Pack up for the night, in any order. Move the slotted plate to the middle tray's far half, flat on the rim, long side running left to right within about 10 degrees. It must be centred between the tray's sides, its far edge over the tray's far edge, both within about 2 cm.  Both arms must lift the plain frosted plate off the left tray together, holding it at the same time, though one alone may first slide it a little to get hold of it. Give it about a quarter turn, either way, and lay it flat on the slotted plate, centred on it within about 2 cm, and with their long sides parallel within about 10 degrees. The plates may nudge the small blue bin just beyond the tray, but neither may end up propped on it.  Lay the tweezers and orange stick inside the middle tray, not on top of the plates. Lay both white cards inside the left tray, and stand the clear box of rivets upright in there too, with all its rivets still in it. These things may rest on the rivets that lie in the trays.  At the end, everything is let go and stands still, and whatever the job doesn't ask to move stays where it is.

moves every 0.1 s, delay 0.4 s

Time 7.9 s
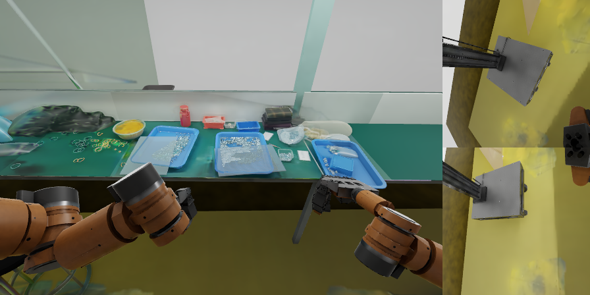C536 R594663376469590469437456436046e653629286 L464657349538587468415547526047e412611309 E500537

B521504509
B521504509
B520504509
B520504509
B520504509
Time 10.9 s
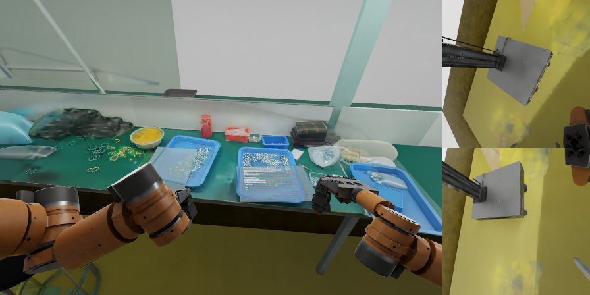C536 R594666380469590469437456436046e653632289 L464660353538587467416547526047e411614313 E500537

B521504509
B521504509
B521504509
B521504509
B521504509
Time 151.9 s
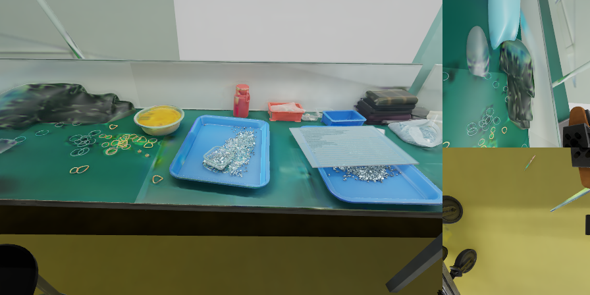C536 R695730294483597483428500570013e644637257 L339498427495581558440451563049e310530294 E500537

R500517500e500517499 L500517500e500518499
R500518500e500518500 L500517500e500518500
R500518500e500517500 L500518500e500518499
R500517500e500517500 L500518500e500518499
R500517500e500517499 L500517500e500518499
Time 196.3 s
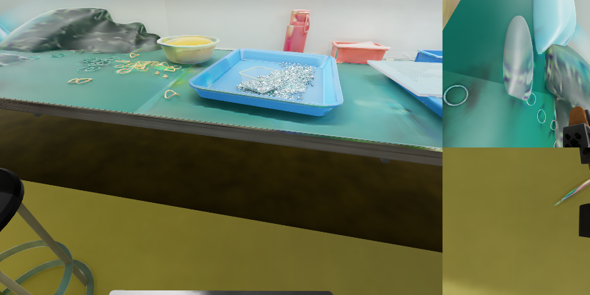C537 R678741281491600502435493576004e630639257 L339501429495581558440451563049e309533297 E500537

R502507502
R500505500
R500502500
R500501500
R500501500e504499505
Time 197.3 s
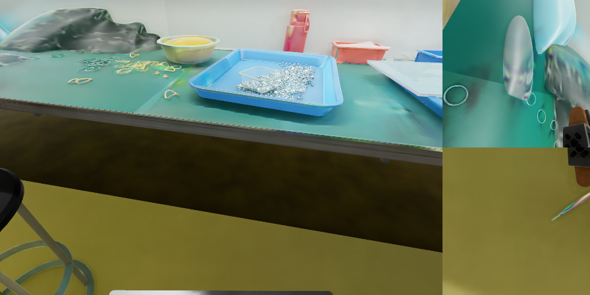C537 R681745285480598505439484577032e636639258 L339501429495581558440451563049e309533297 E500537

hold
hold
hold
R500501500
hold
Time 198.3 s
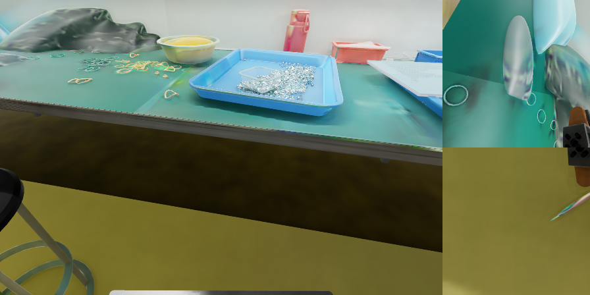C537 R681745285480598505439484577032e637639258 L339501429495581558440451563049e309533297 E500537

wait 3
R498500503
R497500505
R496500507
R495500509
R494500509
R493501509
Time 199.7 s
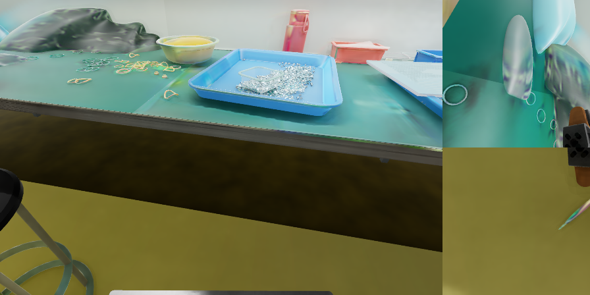C537 R678745290480598505439484577032e634639262 L339501429495581558440451563049e309533297 E500537

R500493500
R502492499
R502492499e511498498
R501496500e508498502
R501499502
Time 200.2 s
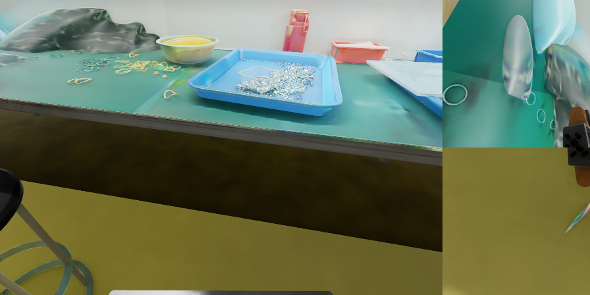C537 R675744292480598505439484577032e633639263 L339501429495581558440451563049e309533297 E500537

hold
hold
R504500494
R507499488
R514498476
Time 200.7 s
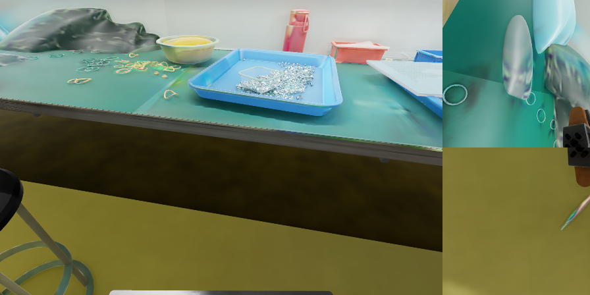C537 R676741292480598505439484577032e637638261 L339501429495581558440451563049e309533297 E500537

R520496467
R522496464499502499500
R522497465498503499500
R523499470495509498500
R525501474492516496500
R518501485494514497500e502505526
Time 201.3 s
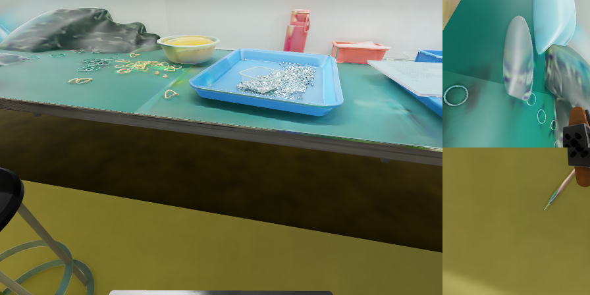C537 R682740281480598505439484578032e642637253 L339501429495581558440451564049e309533297 E500537

R511501492496510498500e502503523
R506500497498504498500
hold
hold
hold
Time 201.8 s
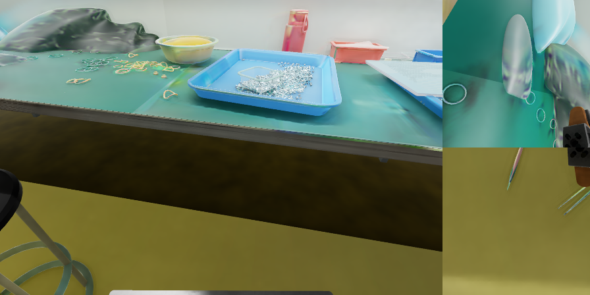C537 R693740267485599498456495590032e645637256 L339501429495581558440451563049e309533297 E500537

hold
R501507501
R502513502
R501511502
R500509501
R500506500500499500496
R500502500
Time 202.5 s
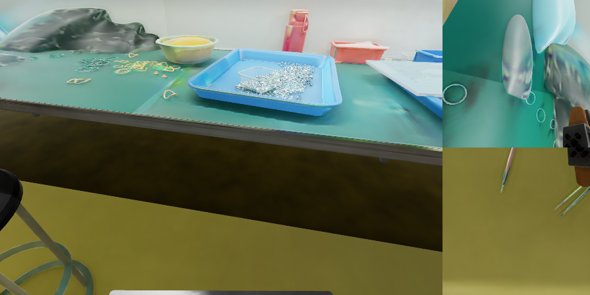C537 R695743267486599498458496591032e643638261 L339501429495581558440451563049e309533297 E500537

R501502499500500500495
R501503499500500500495
R500503499
R499503500
hold
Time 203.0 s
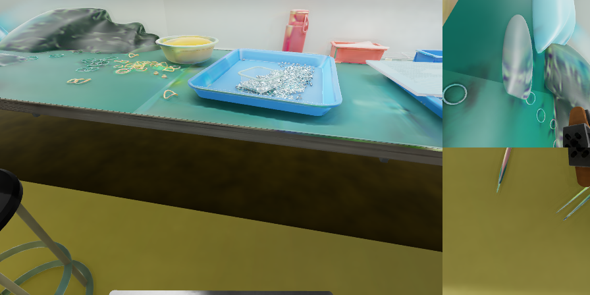C537 R695745267486599497457496590025e640638265 L339501429495581558440451563049e309533297 E500537

hold
hold
hold
hold
hold
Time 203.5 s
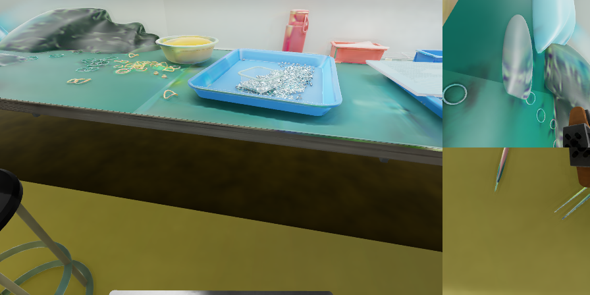C537 R695746267486599497457496590022e638639267 L339501429495581558440451563049e309533297 E500537

hold
R501501500
R501501503
R500500507500498500500
R501501513500496500500
R501501517500495500500
R500500519500495500500
R501500519500495500500
R501501514500496500500
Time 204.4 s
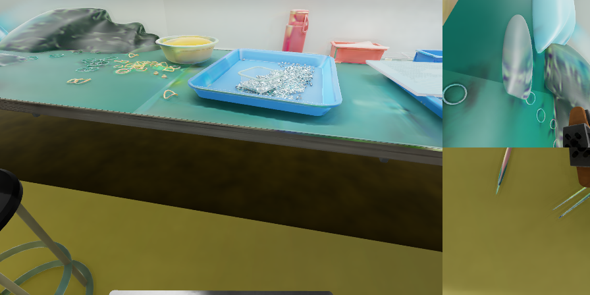C537 R695747269486599497455496589022e638639268 L339501429495581558440451563049e309533297 E500537

R501500509500497500500
R500500505
hold
hold
hold
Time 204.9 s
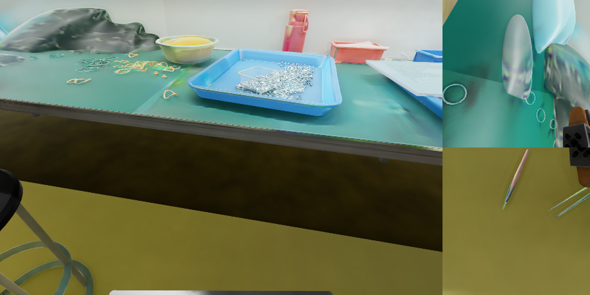C537 R695747278486599496447496585022e636639272 L339501429495581558440451563049e309533297 E500537

R501500500500500500495
R501500500500500500495
hold
hold
R500500503
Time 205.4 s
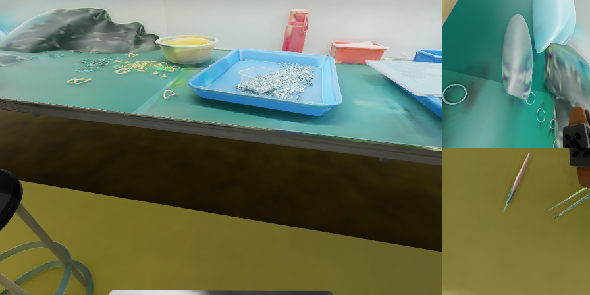C537 R696747278486599496447496585019e636639272 L339501429495581558440451563049e309533297 E500537

R500500506500498501500
R500500512500496501500
R500500515500495500500
R499500519500494500500
R500500522500493500500
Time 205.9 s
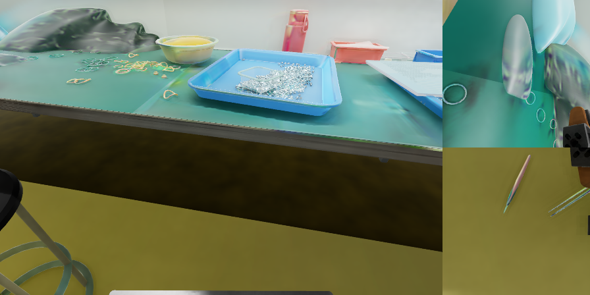C537 R696747279486599496446496584016e636639273 L339501429495581558440451563049e309533297 E500537

R500500523500492500500
R499500523500492500500
R499500523500492501500
R500500523500492501500
R499500519500494500500
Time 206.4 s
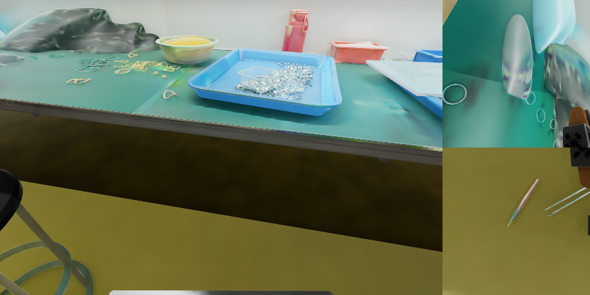C537 R696746289486599494437496577016e635639275 L339501429495581558440451563049e309533297 E500537

R496500516500496500500
R494501512
R492501508
R493500506
R495500504
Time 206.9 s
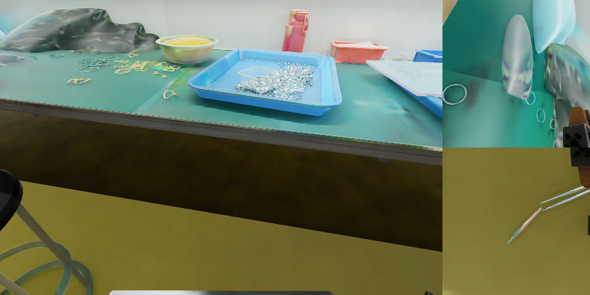C537 R695746302486599492426496568016e632638279 L339501429495581558440451563049e309533297 E500537

R497500502
hold
hold
hold
R500499500500500500505
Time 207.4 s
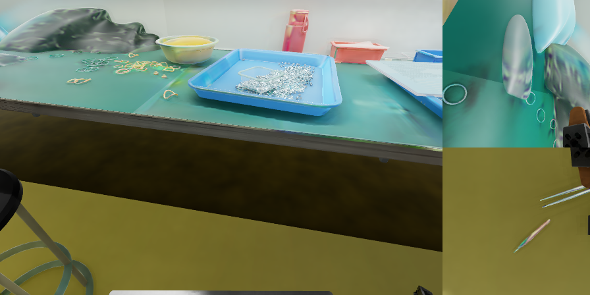C537 R692746304486599492426496567016e629638282 L339501429495581558440451563049e309533297 E500537

R500498500500500500505
R501498500500500500506
R500497500500500500506
R500497500500500500507
R500498499500500500506
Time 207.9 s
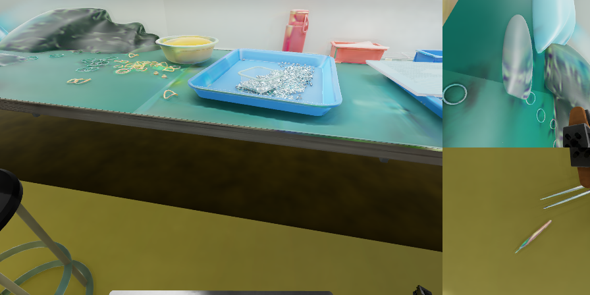C537 R692746305486599492426495567021e630638281 L339501429495581558440451563049e309533297 E500537

hold
hold
hold
hold
hold
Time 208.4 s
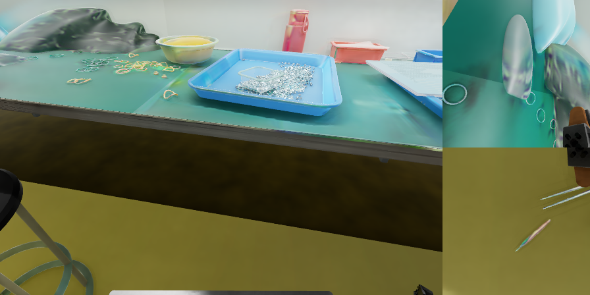C537 R692745305486599492426495567033e633638278 L339501429495581558440451563049e309533297 E500537

hold
hold
R500500501500497499500
R500500502501494499500
R499501502501491498500
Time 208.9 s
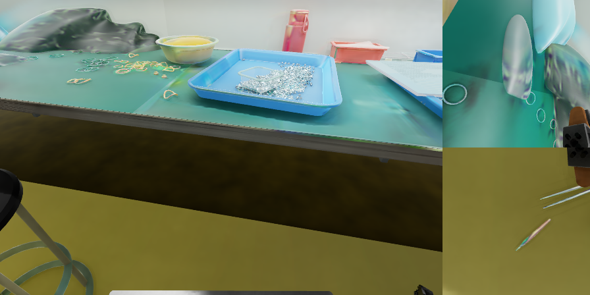C537 R692745305486599492426495567033e633638277 L339501429495581558440451563049e309533297 E500537

R499502502500488497500
R498502501500487497500
R498501501501486497500
R499501502500486498500
R500501501500486499500
R501500502501486499500
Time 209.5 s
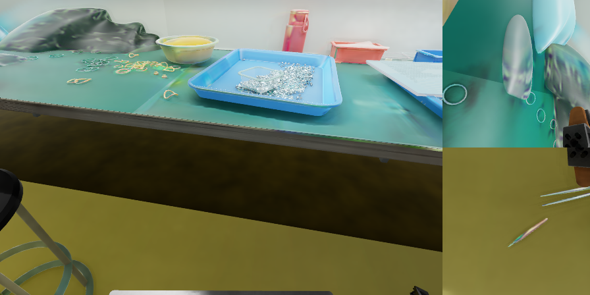C537 R692745306492599491416498554033e632638274 L339501429495581558440451563049e309533297 E500537

R501500501500486499500
R501500501500486500500
R501500502500486500500
R502500502500487499500
R502500501500487500500
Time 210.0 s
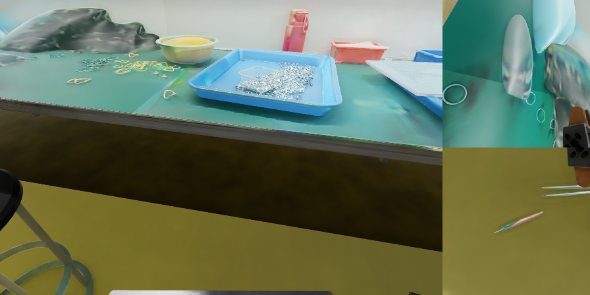C537 R691745308497600492404500529033e635638265 L339501429495581558440451563049e309533297 E500537

R501500500499490500500
R501500500499493499500
R500501501500496500500
hold
hold
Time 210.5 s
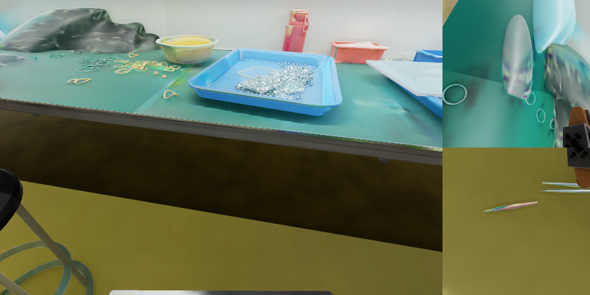C537 R691745309499600491400500503033e641637259 L339501429495581558440451564049e309533297 E500537

hold
R502499499500504507500
R503499499500508514500
R500500500500500500500
R500500500
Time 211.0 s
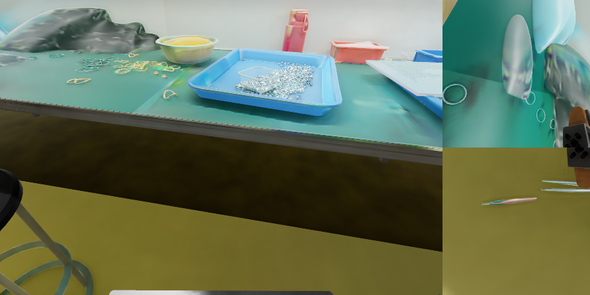C537 R691745309500600492400500499033e641636258 L339501429495581558440451563049e309533297 E500537

hold
hold
hold
hold
R500498500
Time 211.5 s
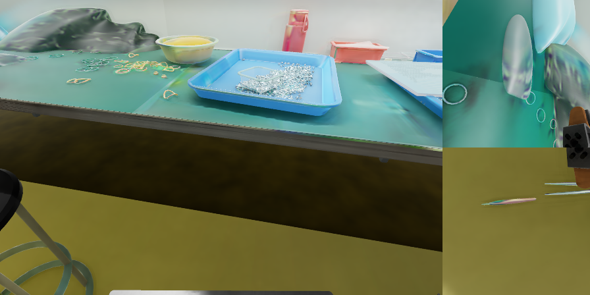C537 R691745310500600491400500499033e642636258 L339501429495581558440451563049e309533297 E500537

R500496500500501500500
R500497500500507500500
R500499500499512501500
R499500500499515502500
R500500501500518501500
R498501501500519501500
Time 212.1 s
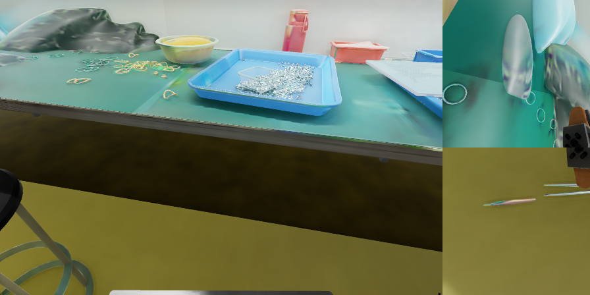C537 R692744310501600491400501502033e644636257 L339501429495581558440451563049e309533297 E500537

R498501501499519501500
R498501501499517501500
R498501502500515502500
R499502502500509501500
R499503501500504500500
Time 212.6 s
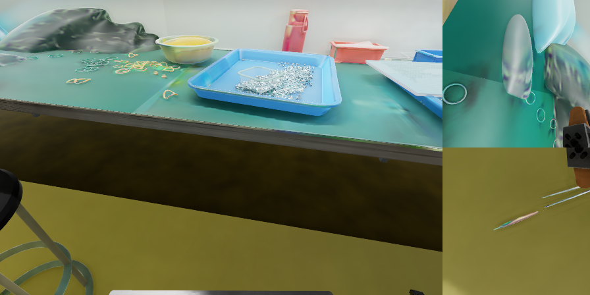C537 R692743309495599489407500537033e639637265 L339501429495581558440451563049e309533297 E500537

R499504500
R499503501
R500502500500500500494
R500502500500500500494
R500502500500500500495
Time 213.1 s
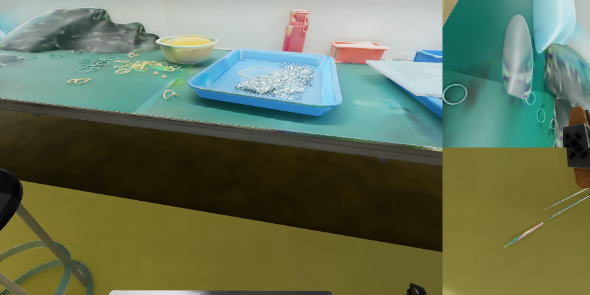C537 R692745309492599490414499551033e632638274 L339501429495581558440451563049e309533297 E500537

R500503499
R500502499
R500502500
R500502500
hold
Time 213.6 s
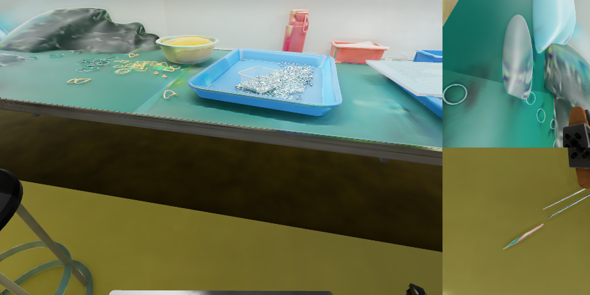C537 R692746309492599490414499551021e629638277 L339501429495581558440451563049e309533297 E500537

hold
hold
hold
hold
hold
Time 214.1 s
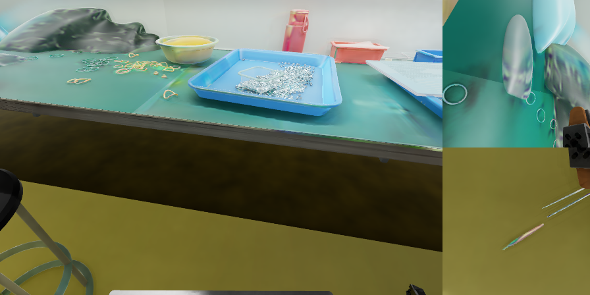C537 R692746309492599490414499551021e627638278 L339501429495581558440451563049e309533297 E500537

hold
R501501499
R502501498
R501500497
R502500496e508501492
R503500496
R503500496
R502500497
R501500497
R501500498
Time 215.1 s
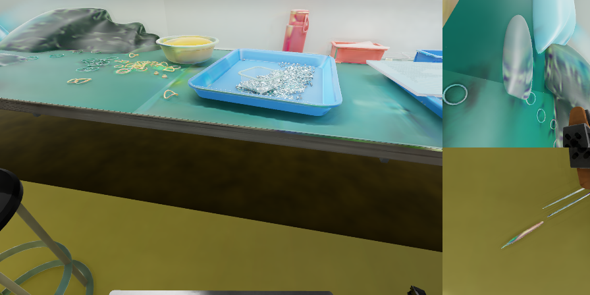C537 R693746307492599490414499551021e629638277 L339501429495581558440451563049e309533297 E500537

hold
hold
hold
R499501498
R498501497
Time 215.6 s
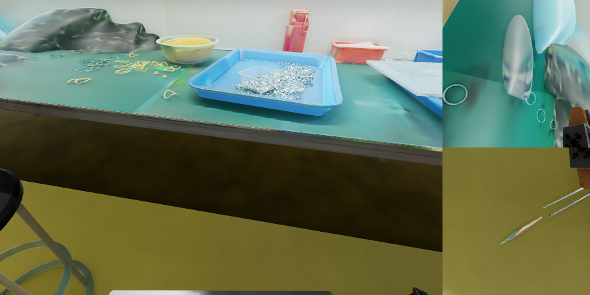C537 R693746306492599490414499551021e630639275 L339501429495581558440451563049e309533297 E500537

R496500496
R495500494
R495500494
R495500494
R495501494
R494501493
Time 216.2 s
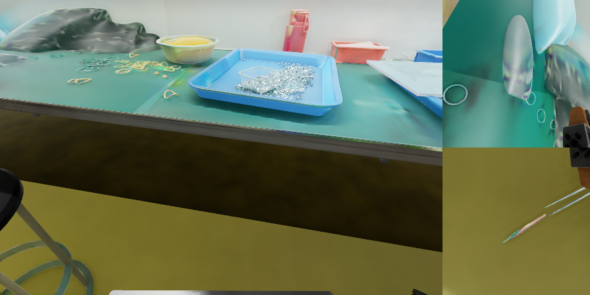C537 R692746305492599490414499551021e630639274 L339501429495581558440451563049e309533297 E500537

R494500493
R495500494
R496501495
R497501496
R499500498
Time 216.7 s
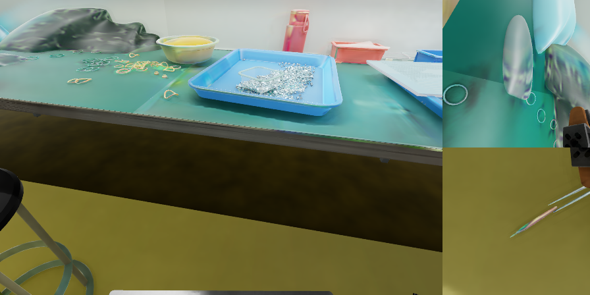C537 R689746301492599490414499551021e631639270 L339501429495581558440451563049e309533297 E500537

hold
hold
hold
R500497500
R500494500
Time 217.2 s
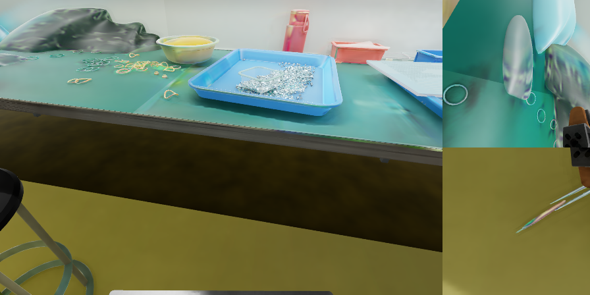C537 R688746299492599490414499551021e631639268 L339501429495581558440451563049e309533297 E500537

R502493502501497501500
R503493504501495501500
R508496509501490502500
R510499515503484504500
R513499515503482504500
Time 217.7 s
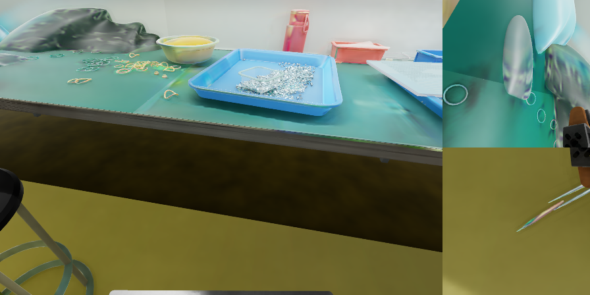C537 R687745300492599490413498550021e635638265 L339501429495581558440451563049e309533297 E500537

R514500515503481504500
R514500516503481504500
R515499516503481503500
R514499515503482503500
R513499513502483503500
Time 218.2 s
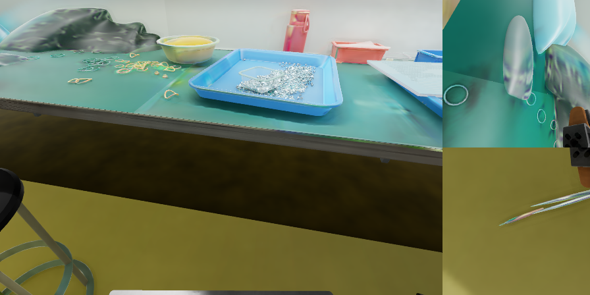C537 R692743307488599492404490525021e650634257 L339501429495581558440451563049e309533297 E500537

R509499510501488502500
R507500506500493500500
R503500503501497500500
hold
hold
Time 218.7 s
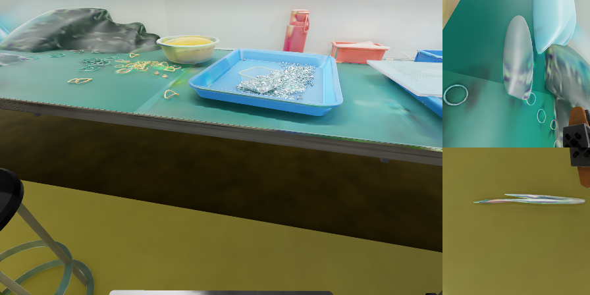C537 R698743316483598493402482490021e662628255 L339501429495581558440451563049e309533297 E500537

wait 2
R498499498
R496498495
R492497490499503499500
R489496486499506498500
R488498485500509497506
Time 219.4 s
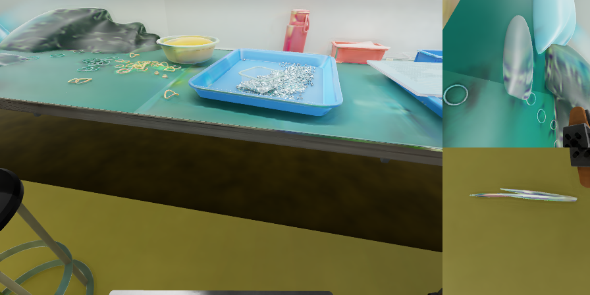C537 R699743317483598493403482487021e663628255 L339501429495581558440451563049e309533297 E500537

R489500485499511496506
R488500487499512497500
R489500487500512496500
R489501486499512496507
R489501486499511496507
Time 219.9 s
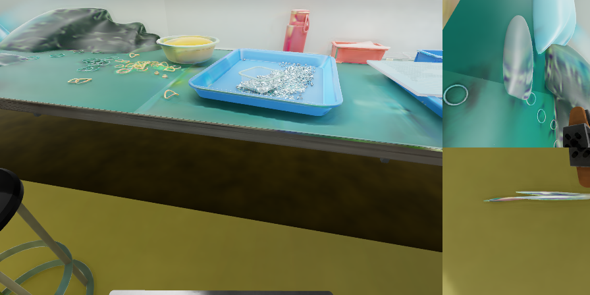C537 R694741310487599493401487498027e660629252 L339501429495581558440451563049e309533297 E500537

R489500487500511496500
R488500487499512496500
R491503491499509497505
R493505494500505499505
R497506497
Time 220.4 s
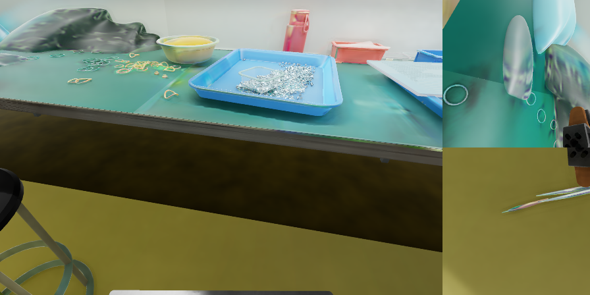C537 R689741302495600494403497523034e647634253 L339501429495581558440451563049e309533297 E500537

R499507500
R500505499
R501503498
R503501498
R504501497
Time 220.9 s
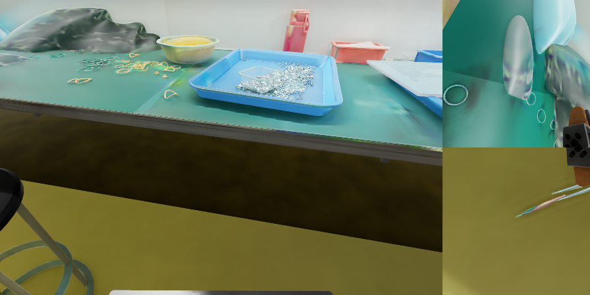C537 R686743299497600494405499532038e638637257 L339501429495581558440451563049e309533297 E500537

R503499497
R501497498
R500496500
R500495501
R500497500
